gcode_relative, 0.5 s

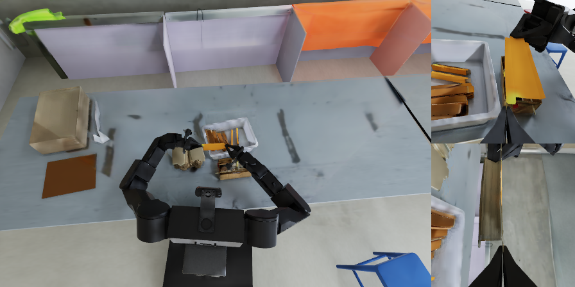R 467 -68 230, 62 79 -2, 1 1 100, 0. L 467 82 215, 6 -94 -33, -98 -13 17, 0. Camera -170 -38 1333, 51 3 -86, 6 -100 1

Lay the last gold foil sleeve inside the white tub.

T1 G91 G1 X-1.5 Y1.2 Z1.8 A0.1 B-0.2 C0.1 S0.0
T2 G91 G1 X0.0 Y0.0 Z0.0 A0.0 B0.0 C0.0 S25.0
